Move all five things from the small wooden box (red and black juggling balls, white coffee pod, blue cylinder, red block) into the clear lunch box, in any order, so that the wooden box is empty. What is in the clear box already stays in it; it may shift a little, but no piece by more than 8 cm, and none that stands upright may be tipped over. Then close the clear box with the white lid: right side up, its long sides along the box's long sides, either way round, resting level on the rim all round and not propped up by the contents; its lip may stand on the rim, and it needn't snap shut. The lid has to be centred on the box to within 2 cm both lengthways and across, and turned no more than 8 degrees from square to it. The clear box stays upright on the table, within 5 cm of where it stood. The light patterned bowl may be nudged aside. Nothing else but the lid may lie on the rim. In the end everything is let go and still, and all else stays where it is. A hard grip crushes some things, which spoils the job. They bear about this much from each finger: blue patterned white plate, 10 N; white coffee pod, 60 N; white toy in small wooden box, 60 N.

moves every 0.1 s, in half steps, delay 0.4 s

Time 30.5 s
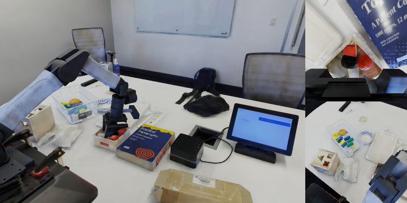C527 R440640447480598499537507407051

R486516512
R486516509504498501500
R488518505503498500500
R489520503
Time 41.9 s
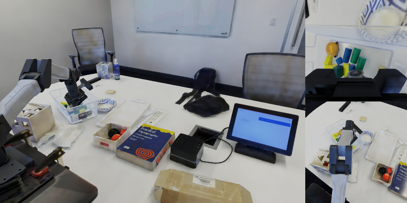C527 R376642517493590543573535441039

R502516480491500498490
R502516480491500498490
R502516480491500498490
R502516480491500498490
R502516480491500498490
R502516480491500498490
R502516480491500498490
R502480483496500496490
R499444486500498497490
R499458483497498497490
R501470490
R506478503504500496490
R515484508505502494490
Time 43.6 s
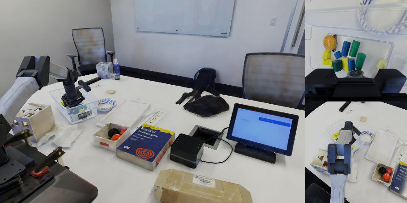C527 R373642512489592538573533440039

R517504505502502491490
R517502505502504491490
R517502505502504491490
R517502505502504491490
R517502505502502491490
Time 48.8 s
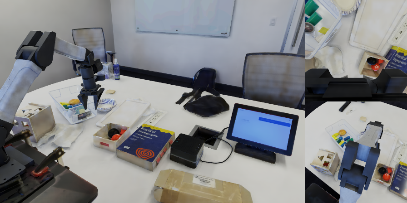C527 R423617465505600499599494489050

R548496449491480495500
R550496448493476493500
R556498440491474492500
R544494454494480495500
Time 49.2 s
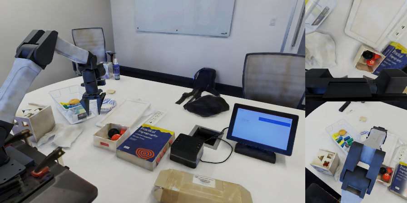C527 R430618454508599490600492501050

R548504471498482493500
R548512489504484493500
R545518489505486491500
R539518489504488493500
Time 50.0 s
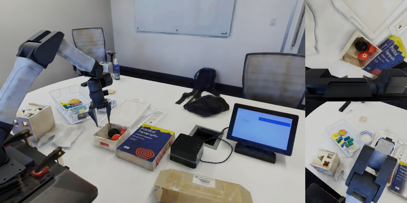C527 R444623441517597482597487521050

R509528505
R507532501502502504500
R507536501
R507534504502502504500
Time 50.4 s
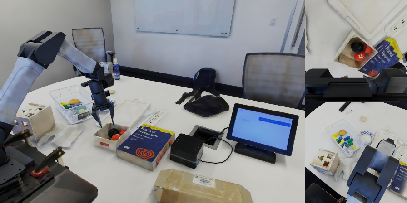C527 R447624442521597485595483525050

R504528504
R503520506
R502518504
R500516503
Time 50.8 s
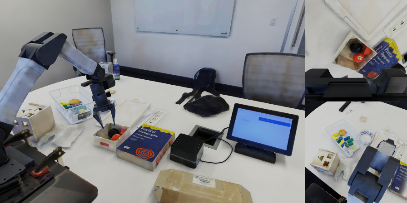C527 R449626442522596485595482525050

R501516501
R500516500
R499516501
R499512501
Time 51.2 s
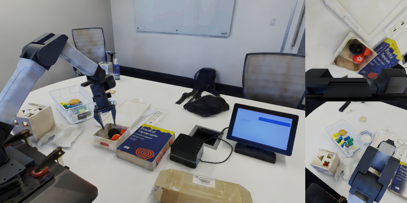C527 R449627442522596486595482526050

R496506504
R496502504
R496502504
R496502502
R496500502
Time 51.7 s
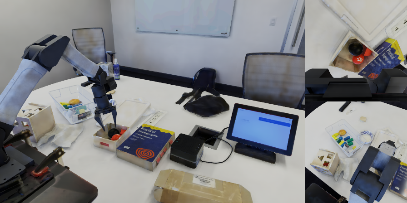C527 R450629442522596485595482525050

hold
hold
hold
hold
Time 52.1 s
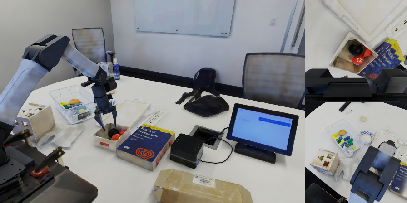C527 R450629442521597486595483525050

R492488512511494494516
R484476526521488489516
R478470531526484486506
R484454539528482484500
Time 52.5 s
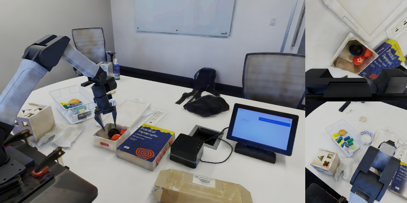C527 R449629443521597486595483525050

R489450554530482481500
R494456548526484486500
R497472533519486488500
R498486520514488491500
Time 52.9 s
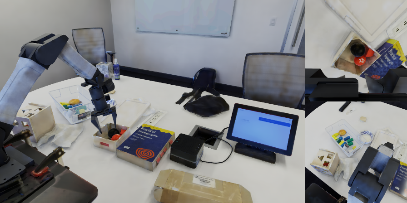C527 R447631442523597491595480525066

R499492516512488492500
R499492516511488494500
R499490516510490492500
R499484513508490494500
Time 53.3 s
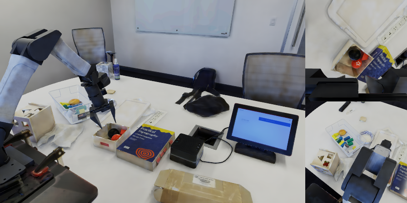C527 R447628447529596503592472527066

R498484509505492494500
R494482503504492496500
R493482502503494497500
R492482500503494497500
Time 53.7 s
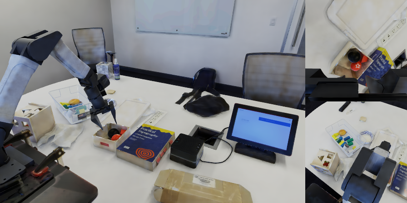C527 R448630449530595507591469528066

R493480502503494497500
R493480502503494497500
R496482507
R498488509
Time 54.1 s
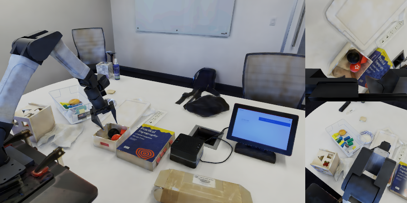C527 R448630449531595508590468528066

R499498504
hold
R498504496
R498504496
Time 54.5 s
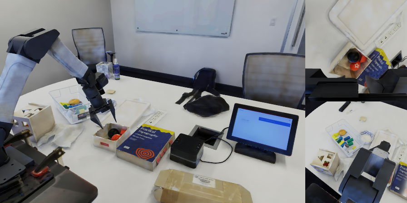C527 R448628449532594510589466530066

R500502497
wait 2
R504530487494502503500
R509558475490504505500
R510578468489504506500
R510588468488504508500
R514588467489504506500
R518572474493502505500
R519560482
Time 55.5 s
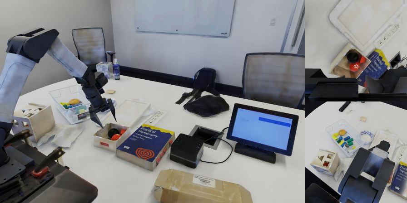C527 R448629450532594511589466531066

R518554486
R516554488
R518550492497502503500
R521544497500502500500
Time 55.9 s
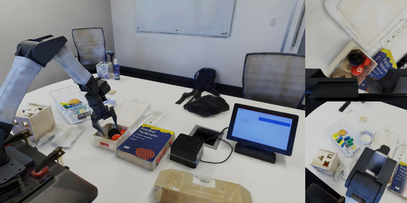C527 R449637447531595508590468531066

R521538503
R523536504
R521538500
R521540497
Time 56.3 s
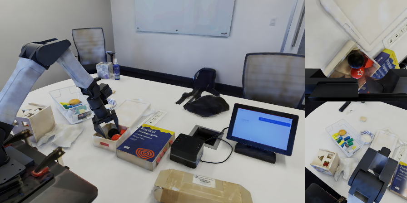C527 R451641446531595507589468532066

R521542495
R521542495
R518540495
R517532499501500501500
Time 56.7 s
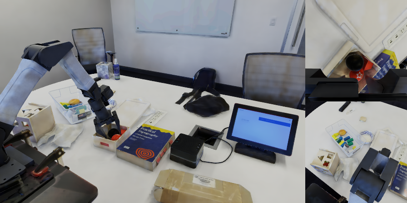C527 R452644447532594509589467531066

R517522505503500500500
R514520505
R513520501
R510522498
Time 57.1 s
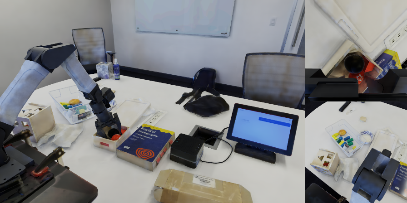C527 R454646447532594509589467531066

R510522495
R510522495
R508520497
R506516497
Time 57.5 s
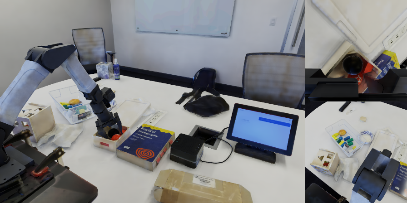C527 R454646448533594510588466531066

R501508499
hold
hold
hold
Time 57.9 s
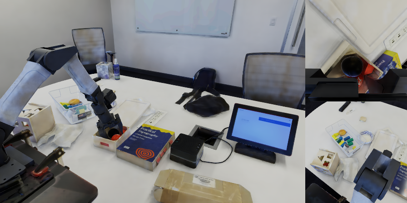C527 R455648447532594510589466531066

R500500500500500500493
R500500500500500500493
R500500500500500500487
R500500500500500500487
R500500500500500500487
R500500500500500500487
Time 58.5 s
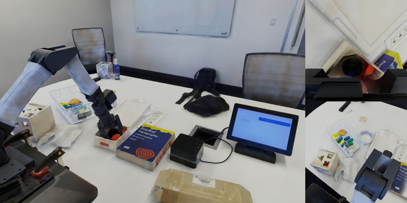C527 R455649447532594510589466531059

R499500499500500500487
R500500500500500500487
R500500500500500500487
R500500500500500500493
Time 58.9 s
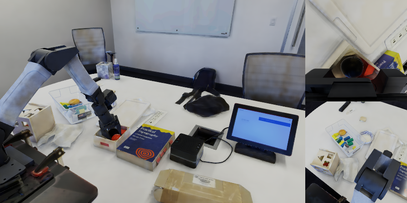C527 R455649447532594510589467531044

R500500500500500500493
R500500500500500500493
hold
hold
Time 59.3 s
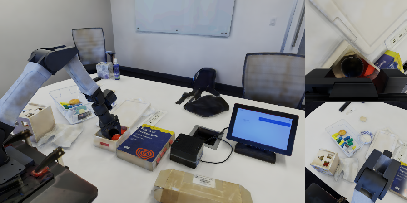C527 R455649447532594510589467531043

hold
R493472493
R485446489
R479436487
R477428487
R478426491
R478432488
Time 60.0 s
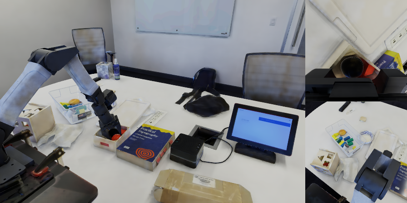C527 R455649447532594510589467531043

R472432480
R468430476497504503490
R458418484500502506490
R447408496502500507490
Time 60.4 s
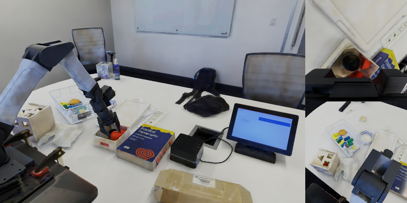C527 R455643446532594511589466530043

R440412522508496510490
R433422542513494512490
R431434553518492513490
R447444544515496511490
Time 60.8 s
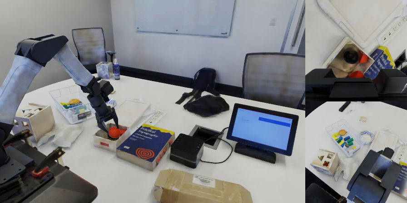C527 R453635445532594511589466530042

R448440552518496510490
R445436561519494512490
R437432570522492512490
R430428574525492514490
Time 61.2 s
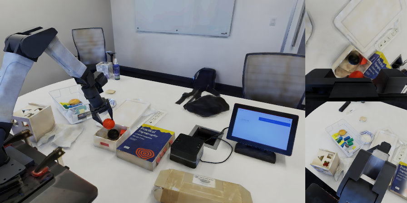C527 R445628451527595518589468532042

R427426575525492514490
R427426572523492516490
R447436549519496512490
R445444550519496512490
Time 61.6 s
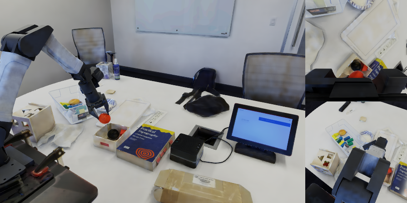C527 R439625460521594526589470534042

R441450554519496515490
R434450570522494514490
R426448582525492514490
R424454582525490517490
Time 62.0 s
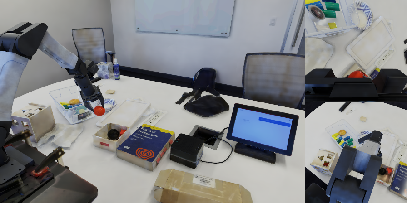C527 R431621470514592536590473535042

R425462578524492519490
R426468579524492519490
R425476580522492517490
R423482579522490517490
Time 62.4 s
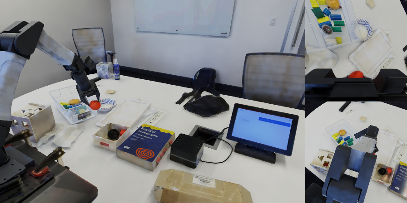C527 R423616480507589544590475537042

R439488556516494515490
R442486555516494515490
R441482563519494515490
R432480579523492516490
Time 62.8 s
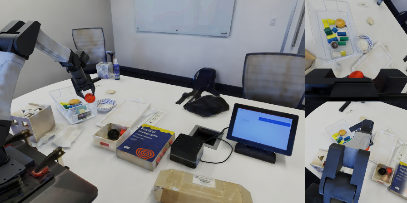C527 R414612491498584554589477539042

R439482561518494513490
R437482561519492515490
R435484566521492516490
R430486577522492517490
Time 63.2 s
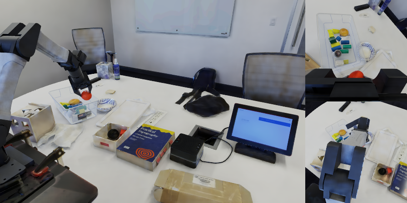C527 R407612499491580560589479540042

R442486558518494513490
R436486559519492515490
R432484563521492516490
R428486577522490517490
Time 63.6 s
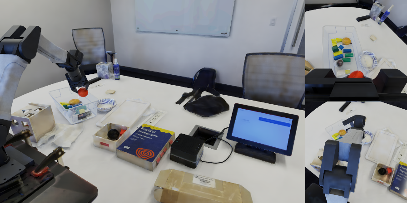C527 R399611508484573566588481542042

R419486581524488519490
R415486579524488519490
R416484578525488520490
R419492578525488520490
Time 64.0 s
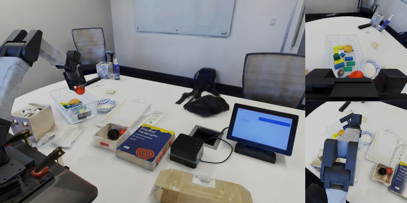C527 R392612517478567571588482544042

R419500575524488519490
R423506571522490517490
R433530553516492515490
R442548537513494512490
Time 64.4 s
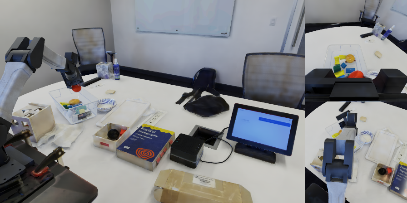C527 R382613529469557576586483548042

R453562528509494511490
R466570520506498508490
R471568517506500505490
R474548514504500504490
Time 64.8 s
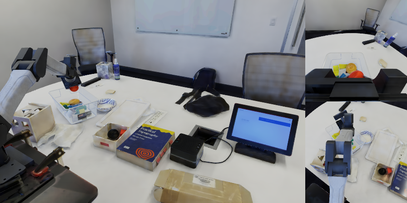C527 R374618540462547580585483550042

R475534515507502504490
R477520517509502502490
R478512518509502502490
R480512517507502501490
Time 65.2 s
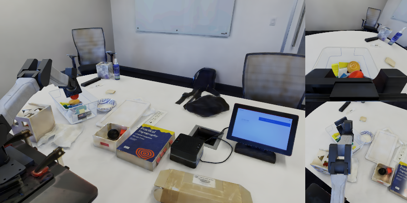C527 R372633541461546580585485551042

R482512514504502501490
R481512510
R482508508
R483508507
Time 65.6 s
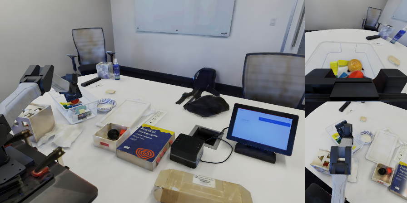C527 R371640542460545580585485551042

R486508506504500501490
R488512505
R487514502
R487512502
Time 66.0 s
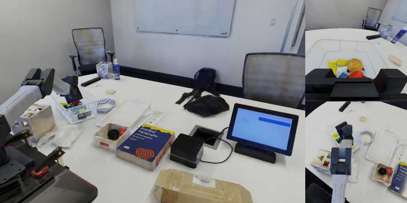C527 R371642543460544580585484551042

R487510499
R487508499
R486508498
R486506498
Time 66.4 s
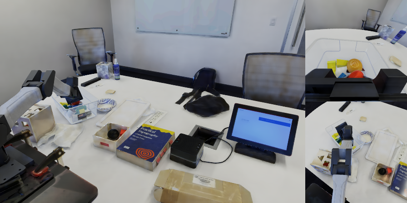C527 R371643543460542581585483550042

R487506499
R487506499
R489506498
R491504498
R496502499
hold
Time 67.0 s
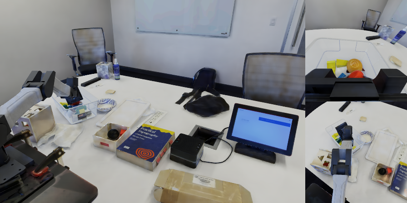C527 R371644544460542581585483550042

hold
hold
R501502499499500499521
R501502499499500499521
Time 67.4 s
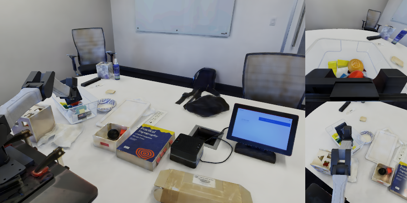C527 R369644544460542581585484551042

R501502499499500499515
hold
R504502498
R506502500
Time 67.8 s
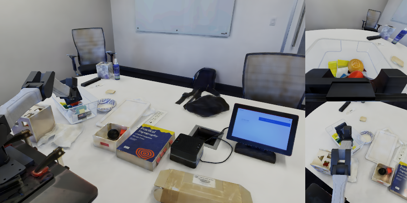C527 R369644543459542581585484551056

R504502498
R504496501
R504492501501502499500
R503448503504502498500
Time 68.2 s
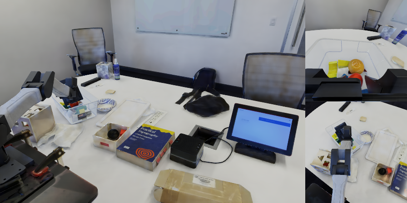C527 R369644543459542581585484551062

R500406503507504498500
R496370496508504497500
R495356512515504498500
R490328518521504497500
R493360520518504498500
R490370493508504500500
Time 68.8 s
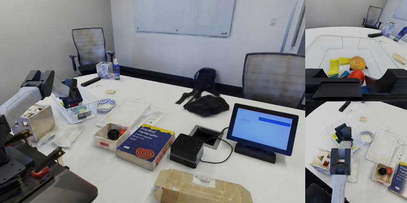C527 R369646540461546579585486550062

R486368474501504501500
R518366447499516507500
R548354438502528513500
R570380437504534517500
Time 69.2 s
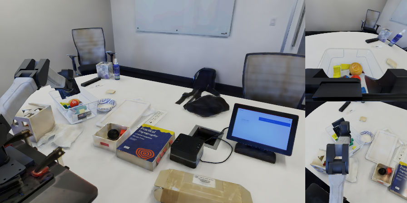C527 R368631541462544582585483549062

R575410447507536517500
R579440458507536517500
R580462453502536518500
R574464448502536518500
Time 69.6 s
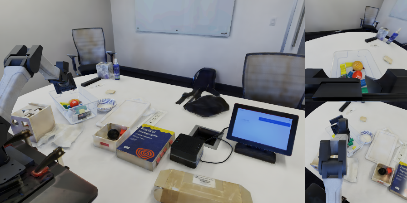C527 R368619531465548580588488545062

R560452457505530515500
R562438461508530515500
R566430463509532517500
R563432466511530515500
